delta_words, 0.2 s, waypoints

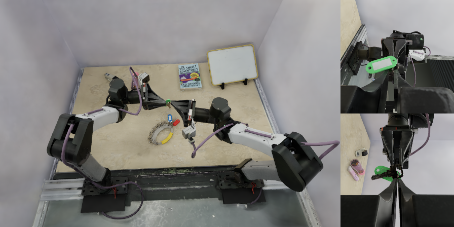R 9 618 418, -99 1 16, -1 -100 1, 2. L -34 621 432, 100 1 9, 1 -100 1, 8. Camera 879, -1 86 52, 100 1 0

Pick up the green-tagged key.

R right 0 tipaway 0 close 2 L right 4 up 3 away 5 tipaway 0 open 1
